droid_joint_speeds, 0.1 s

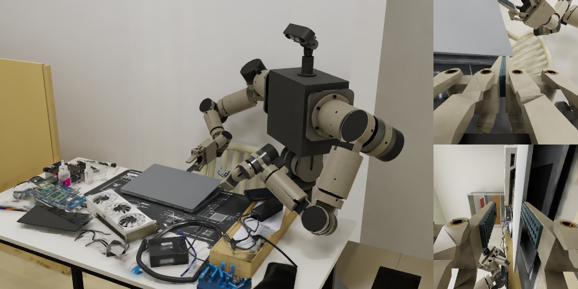R joints 145 -50 -23 111 -64 -50 31, 414 -151 71, 75 66 -9, -6 -6 -100, 32. L joints -120 -78 145 -111 -64 63 -15, 343 46 71, -10 -86 -51, -74 -28 61, 0. Camera 948 1613 831, -32 -88 -34, -94 34 0

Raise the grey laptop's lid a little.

[-0.14, -0.07, -0.04, -0.39, -0.53, -0.09, 0.50, 0.59, 0.00, -0.01, 0.00, 0.05, -0.01, -0.01, 0.04, 1.00]
